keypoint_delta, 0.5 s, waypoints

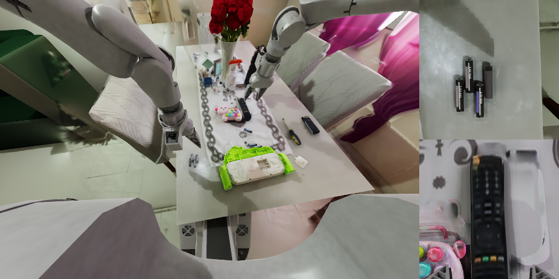R 234 456 557, -2 98 21, 100 1 6, 61. L -114 466 248, -1 100 0, -100 -1 -10, 118. Base. Head 0 58. Camera 588, -1 85 52, 100 1 0

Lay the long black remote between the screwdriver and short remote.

R496546547494499501503500500 L500500500496500498504500502 B500500500
